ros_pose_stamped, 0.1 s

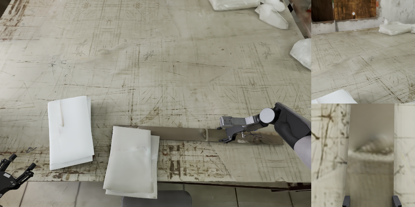R 446 -319 21, 2 48 -88, 100 -1 1, 55. L 261 428 290, 90 -36 -25, -37 -93 0, 70. Camera 157 5 884, 47 0 -88, 0 -100 0
right_pose: {position: {x: 0.4463, y: -0.3191, z: 0.0206}, orientation: {x: -0.689, y: -0.682, z: -0.179, w: 0.167}}
right_gripper: {position: 0.0550}
left_pose: {position: {x: 0.2612, y: 0.4283, z: 0.2895}, orientation: {x: 0.776, y: -0.150, z: 0.602, w: 0.115}}
left_gripper: {position: 0.0704}

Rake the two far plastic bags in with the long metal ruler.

right_pose: {position: {x: 0.4434, y: -0.3179, z: 0.0181}, orientation: {x: -0.691, y: -0.677, z: -0.182, w: 0.176}}
right_gripper: {position: 0.0138}
